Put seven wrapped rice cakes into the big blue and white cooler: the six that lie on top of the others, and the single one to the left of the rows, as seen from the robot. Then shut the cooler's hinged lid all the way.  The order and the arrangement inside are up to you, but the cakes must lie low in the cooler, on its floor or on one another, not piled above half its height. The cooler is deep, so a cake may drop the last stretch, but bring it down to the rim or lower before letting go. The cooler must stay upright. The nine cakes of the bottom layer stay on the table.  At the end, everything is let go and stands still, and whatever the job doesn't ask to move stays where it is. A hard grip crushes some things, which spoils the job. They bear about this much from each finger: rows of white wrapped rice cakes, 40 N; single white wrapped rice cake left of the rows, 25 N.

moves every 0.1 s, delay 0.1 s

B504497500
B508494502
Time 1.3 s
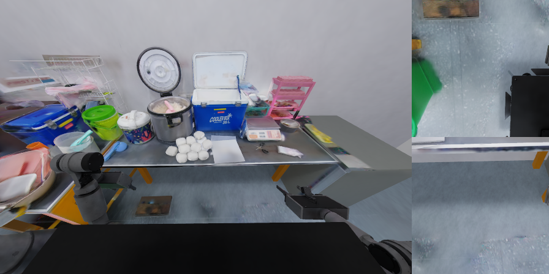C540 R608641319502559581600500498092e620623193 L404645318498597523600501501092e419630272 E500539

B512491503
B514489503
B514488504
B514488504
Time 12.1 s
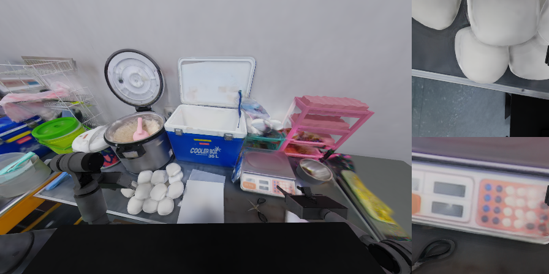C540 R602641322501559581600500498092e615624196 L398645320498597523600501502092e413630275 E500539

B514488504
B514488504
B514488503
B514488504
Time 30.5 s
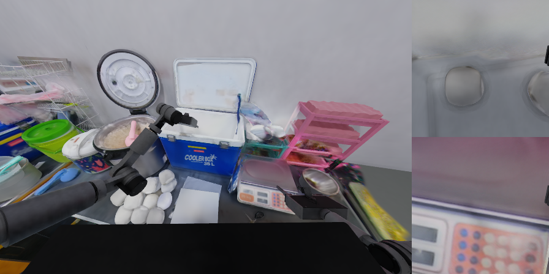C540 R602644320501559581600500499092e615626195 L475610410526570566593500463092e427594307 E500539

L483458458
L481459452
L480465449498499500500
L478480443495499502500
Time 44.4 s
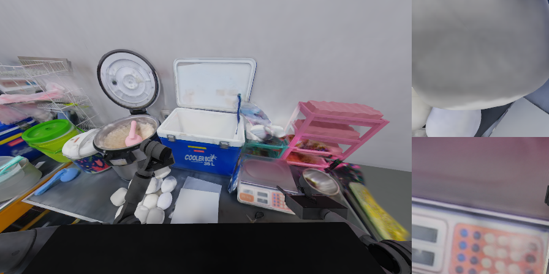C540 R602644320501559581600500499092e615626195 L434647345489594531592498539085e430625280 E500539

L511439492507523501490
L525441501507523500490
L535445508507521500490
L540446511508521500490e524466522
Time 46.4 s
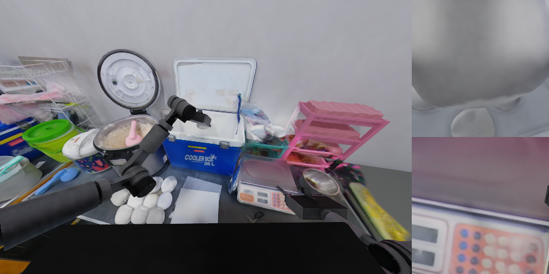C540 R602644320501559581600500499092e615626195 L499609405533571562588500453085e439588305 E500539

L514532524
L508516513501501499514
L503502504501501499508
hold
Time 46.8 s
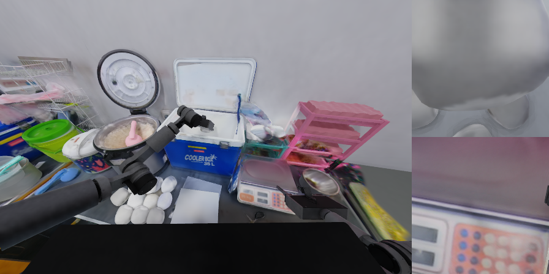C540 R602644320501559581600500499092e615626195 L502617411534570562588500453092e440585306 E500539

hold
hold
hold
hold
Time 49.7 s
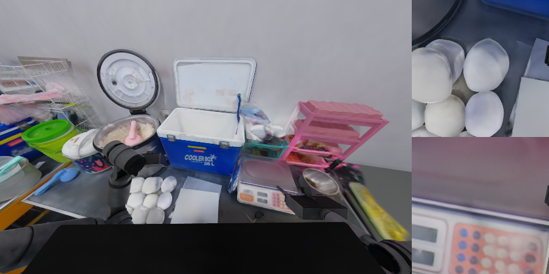C540 R602644320501559581600500499092e615626195 L431638341496590544599498513092e418628279 E500539

L456548487496483501500
L463540489497485501500
L470532490497488500500
L485517495498494500500
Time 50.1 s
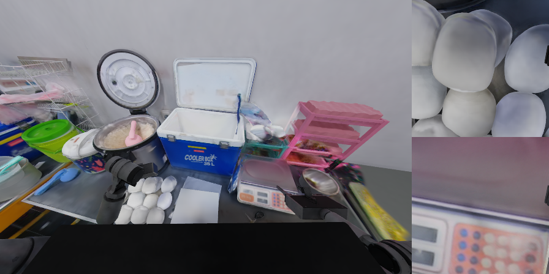C540 R602644320501559581600500499092e615626195 L415654337486591538594500534092e411636267 E500539

L496505498
hold
hold
L501515496501498500500
L502531493501496500500
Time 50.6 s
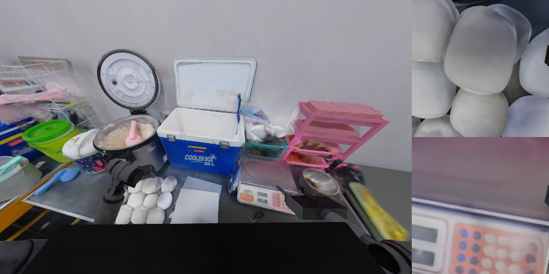C540 R602644320501559581600500499092e615626195 L414660336485591538593500538092e410638261 E500539

L502533493500496500500
L501527495
L501522497
L500519498500499500500
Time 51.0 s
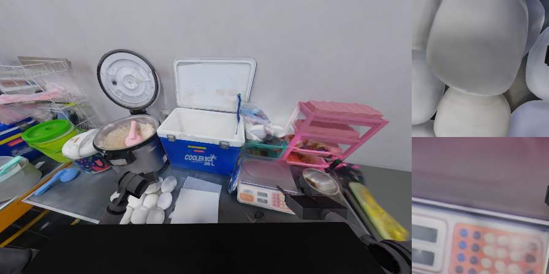C540 R602644320501559581600500499092e615626195 L415670334484591538592500540092e409641253 E500539

L500518499
L500518499
L500511499500500500492
L500503499500500500492
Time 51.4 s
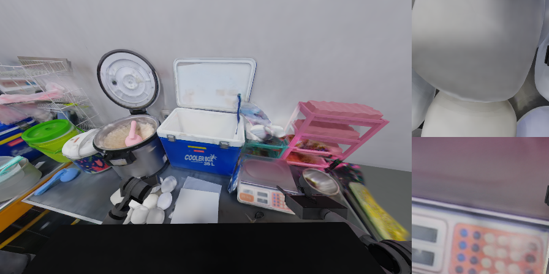C540 R602644320501559581600500499092e615626195 L415676334484591538591500541088e408641249 E500539

L500500500500500500484
L500500500500500500484
L500499500500500500484
L500499500500500500484
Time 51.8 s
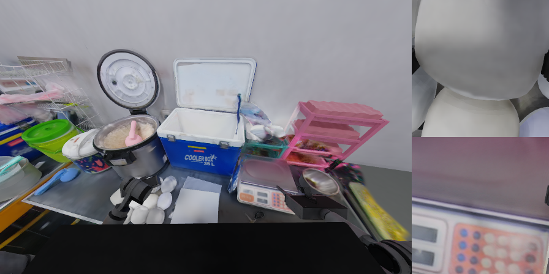C540 R602644320501559581600500499092e615626195 L415676334483591538591500541071e408642248 E500539

L500500500500500500484
L500500500500500500484
L500499500500500500492
L500500500500500500492
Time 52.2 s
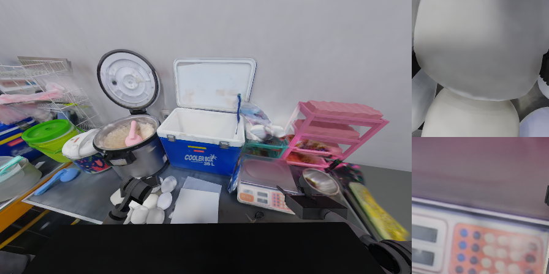C540 R602644320501559581600500499092e615626195 L415676334483591538591500541071e408642248 E500539

L500500500500500500492
hold
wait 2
L500483500
L500467500
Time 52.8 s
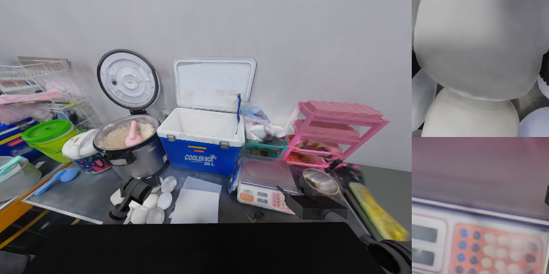C540 R602644320501559581600500499092e615626195 L414674333483591537591500541071e409641251 E500539

L505457504501502500490
L510454506501505500490
L520449511502510500490
L527446515503514500490
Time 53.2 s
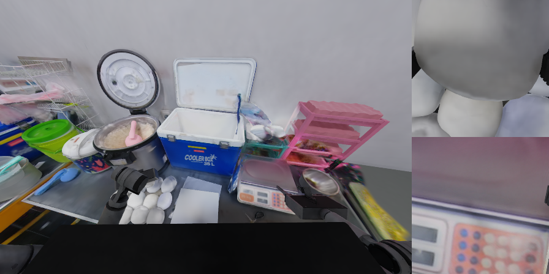C540 R602644320501559581600500499092e615626195 L419655336486591540594500534071e413637264 E500539

L530444517504516500490
L531443517504516500490
L531443517504516500490
L531443516504516500490
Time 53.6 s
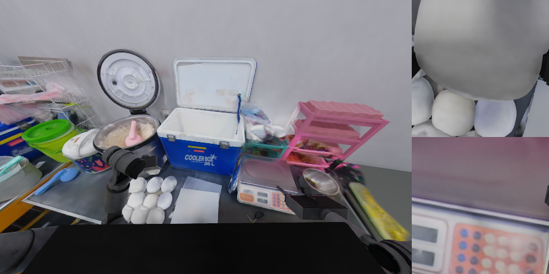C540 R602644320501559581600500499092e615626195 L432632343496588547599499510071e421625282 E500539

L530444516504516500490
L531444516504516500490e527458532
L531444518504515499490e526456528
L531444520504515499490
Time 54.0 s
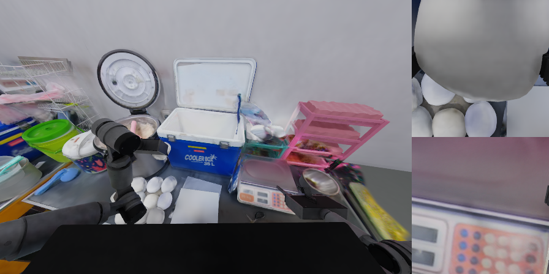C540 R602644320501559581600500499092e615626195 L446606351509586551599499484071e430607298 E500539

L530450528506514499490
L530455536507512499490
L527464546508508498490
L525471553509506497490
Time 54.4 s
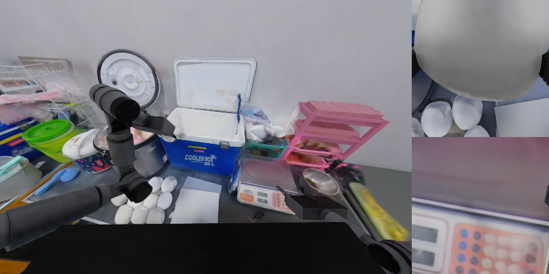C540 R602644320501559581600500499092e615626195 L457591365518581556595500469071e433595305 E500539

L523484557509504497490
L521493559509503497490
L519509555506502498490
L518519550505501498490
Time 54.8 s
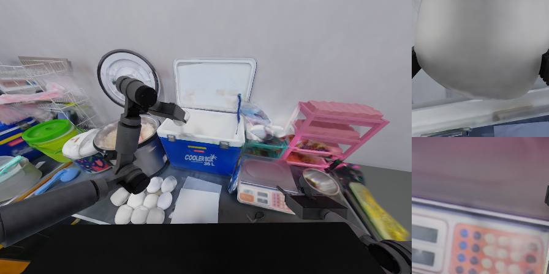C540 R602644320501559581600500499092e615626195 L466588389524573564594500465071e431591307 E500539

L516531543503501499490
L514539538
L513542534
L513543533
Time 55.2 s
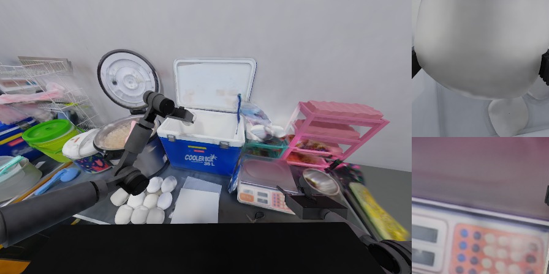C540 R602644320501559581600500499092e615626195 L473604406526571565593500464071e429593307 E500539

L511538529
L510533524
L506516514501500499522
L502502504501500499522
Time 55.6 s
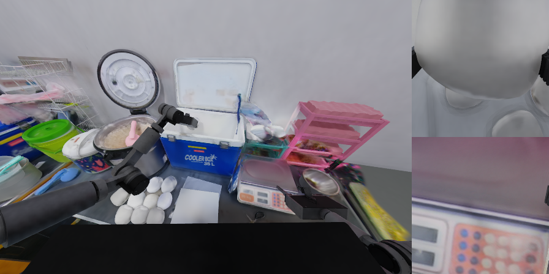C540 R602644320501559581600500499092e615626195 L476618416526571565593500463078e430592307 E500539

L500499500500500500514
hold
hold
hold
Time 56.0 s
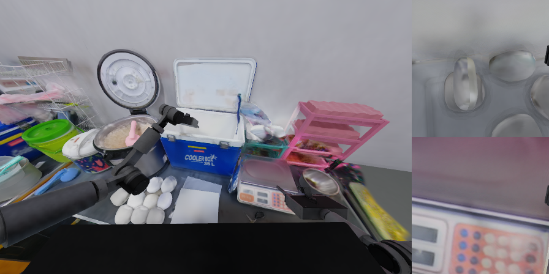C540 R602644320501559581600500499092e615626195 L476617416526571566593500463092e430592307 E500539

hold
hold
hold
hold
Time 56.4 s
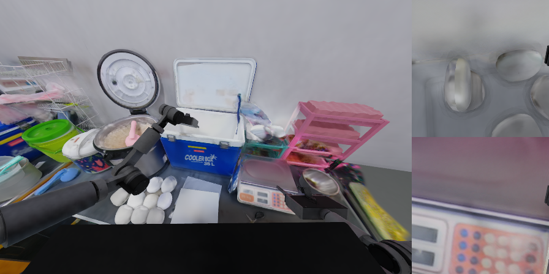C540 R602644320501559581600500499092e615626195 L476617416526571566593500463092e430593307 E500539

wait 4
L496488489
L491475477
L487466466
L484461459
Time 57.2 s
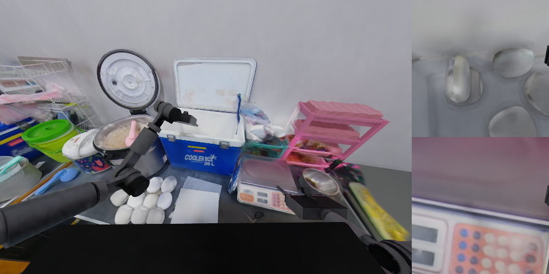C540 R602644320501559581600500499092e615626195 L472605405526571566593499464092e429595306 E500539

L483461455
L482464453499500501500
L480476448496499502500
L479486444494498502500
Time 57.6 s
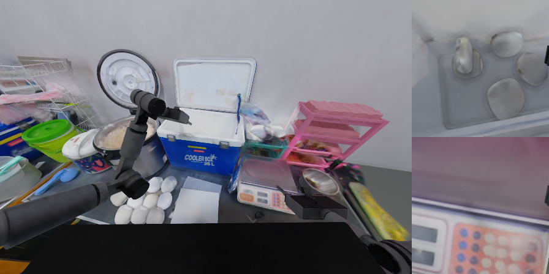C540 R602644320501559581600500499092e615626195 L465593387524573564593500464092e430596305 E500539

L479500442492497503500
L479511442491497503500
L475520445490496503500
L471526449489495503500
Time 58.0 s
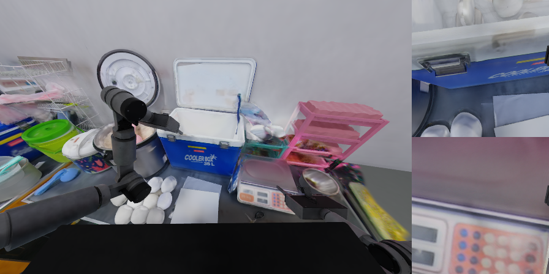C540 R602644320501559581600500499092e615626195 L456596362518581555595500469092e432599303 E500539

L467533456488493503500
L465537462487492503500
L462541468487491502500
L461543472488491502500
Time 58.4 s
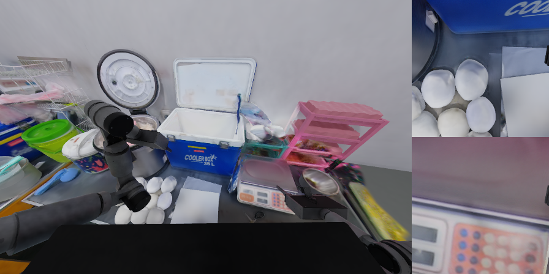C540 R602644320501559581600500499092e615626195 L442611346510590541598498479092e429607298 E500539

L460544473488490502500
L460544474488490502500
L459545478492490502500
L457546482495490502500e478533469
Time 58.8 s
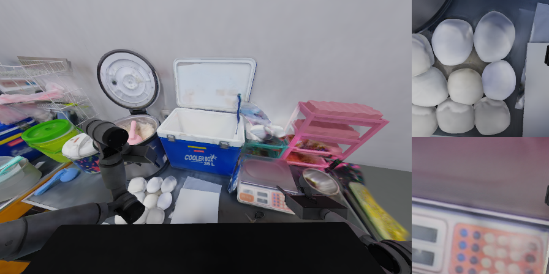C540 R602644320501559581600500499092e615626195 L425630335503596528600499494092e421619289 E500539

L456547489500490501500e476535461
L456547494504490501500
L455546500508490502500
L456545505512490502500
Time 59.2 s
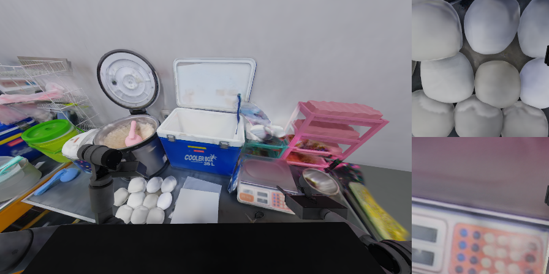C540 R602644320501559581600500499092e615626195 L406649333497594533600500509092e411633270 E500539

L462539505512492501500
L468533504511493501500
L483518503506496501500
L495506499
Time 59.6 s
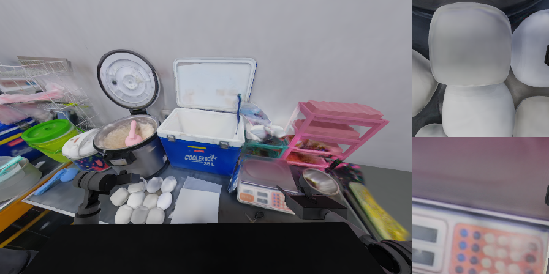C540 R602644320501559581600500499092e615626195 L393663334491589546598500520092e404641250 E500539

hold
hold
L499508508
L497517516
L497518513
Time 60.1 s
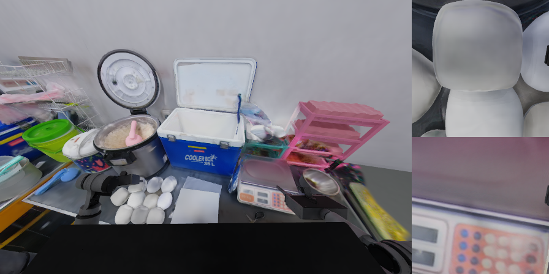C540 R602644320501559581600500499092e615626195 L393667339491588546598500519092e404641248 E500539

L498516508
L499515504
L500515501
L500516500
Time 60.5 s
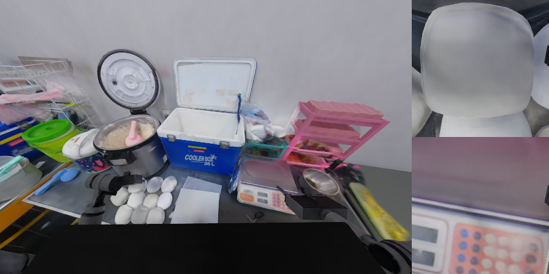C540 R602644320501559581600500499092e615626195 L392672340491588546598500519092e403641246 E500539

L500516500
L500509500500499500492
L500502500500499500492
L500499500500500500484
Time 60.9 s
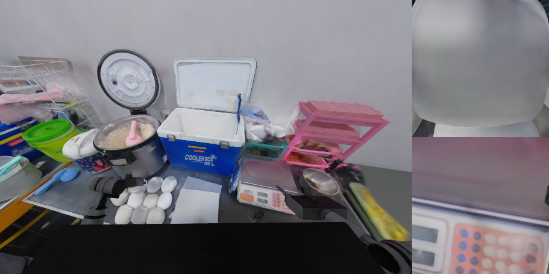C540 R602644320501559581600500499092e615626195 L392677340491588546598500520086e403642243 E500539

L500500500500500500484
L500500500500500500484
L500499500500500500484
L500499500500500500492
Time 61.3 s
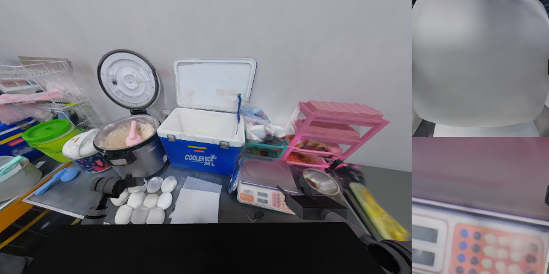C540 R602644320501559581600500499092e615626195 L392677340491588546598500520081e403642243 E500539

L500500500500500500492
L500500500500500500492
hold
hold
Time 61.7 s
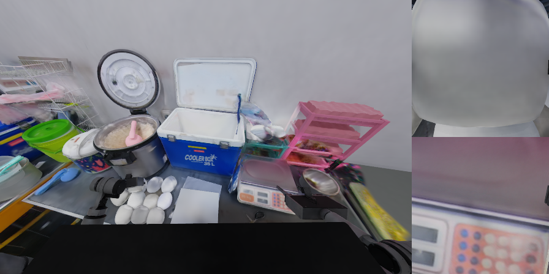C540 R602644320501559581600500499092e615626195 L392676340491588546598500520081e403641244 E500539

hold
L501485493
L501470487
L505464481498501499490
L509464476495502499490
L518462476487504498490
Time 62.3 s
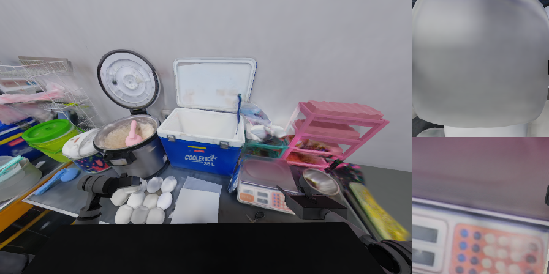C540 R602644320501559581600500499092e615626195 L394663332492590542598500519081e405639252 E500539

L525460477480507497490
L534454490485509498490
L540451500492510498490
L543453512501510498490e534470545
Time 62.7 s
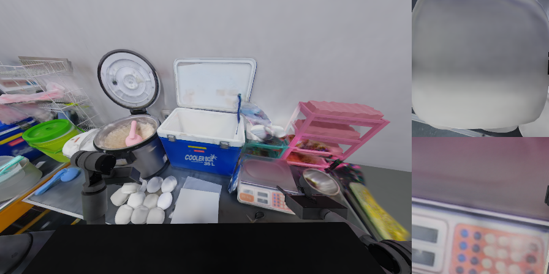C540 R602644320501559581600500499092e615626195 L410643327500597523600499505081e413629277 E500539

L543454520507510498490e534473533
L544455522508510499490
L544455522509509499490
L544456522509509498490
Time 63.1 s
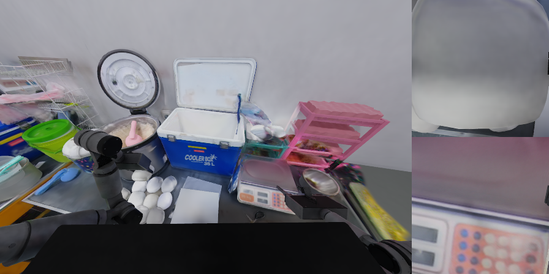C540 R602644320501559581600500499092e615626195 L426627335505595532600498492081e424618290 E500539

L543456522509510499490
L543455522509510499490
L544455522509510498490
L544456524509509498490
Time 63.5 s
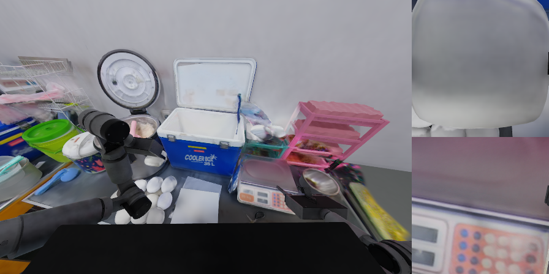C540 R602644320501559581600500499092e615626195 L444609344512590542597498478081e434606297 E500539

L543457526509509498490
L541461533510508498490
L539465540510507498490
L535471547510506497490
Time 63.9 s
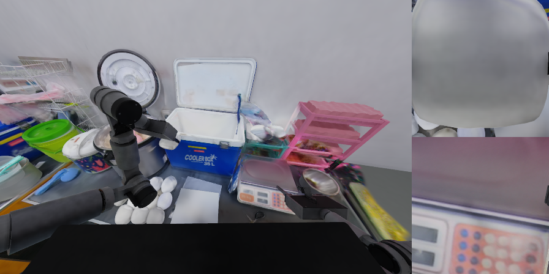C540 R602644320501559581600500499092e615626195 L461593359519583553594500466081e439596302 E500539

L532476551510506496490
L529486555509504496490
L528494557508503497490
L525509553506502498490
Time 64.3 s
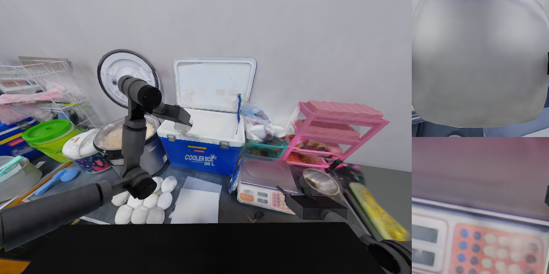C540 R602644320501559581600500499092e615626195 L475587382527574561592500460081e438591304 E500539

L523519549504502498490
L520531542503501499490e491504502
L517538537
L515542534
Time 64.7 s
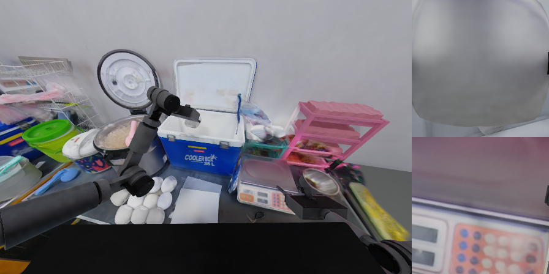C540 R602644320501559581600500499092e615626195 L483599400529571564591501458081e436591305 E500539

L515543533
L513538529
L512532524
L507515513500501499514
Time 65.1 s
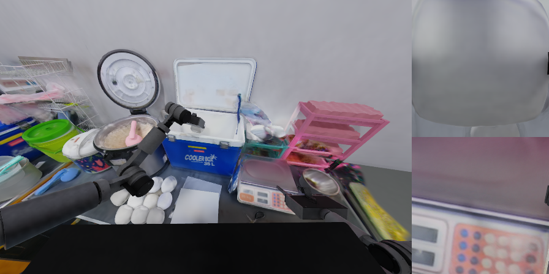C540 R602644320501559581600500499092e615626195 L489617413529572564591500458083e435590306 E500539

L502502504500501499512
L500498501501500500507
hold
hold
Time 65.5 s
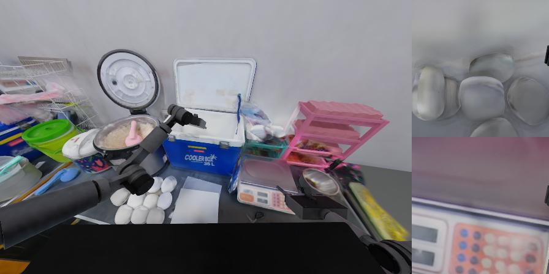C540 R602644320501559581600500499092e615626195 L489617414530571564591500458092e436589306 E500539

hold
hold
hold
hold
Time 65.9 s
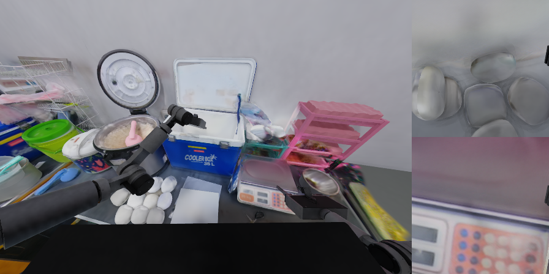C540 R602644320501559581600500499092e615626195 L489617414530571564591500458092e436590306 E500539

hold
L495487488
L490474476
L485465465
L481460459
L479461455499499500500
